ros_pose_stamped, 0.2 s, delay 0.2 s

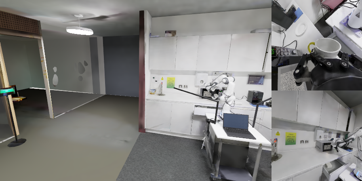R 364 98 141, -2 -66 -75, -77 49 -41, 82. Camera -2714 901 913, 94 27 -23, 28 -96 0
pose: {position: {x: 0.3639, y: 0.0983, z: 0.1412}, orientation: {x: 0.393, y: -0.849, z: 0.314, w: 0.160}}
gripper: {position: 0.0821}

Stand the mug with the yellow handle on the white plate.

pose: {position: {x: 0.3797, y: -0.0188, z: 0.1452}, orientation: {x: 0.530, y: -0.685, z: 0.414, w: 0.279}}
gripper: {position: 0.0418}
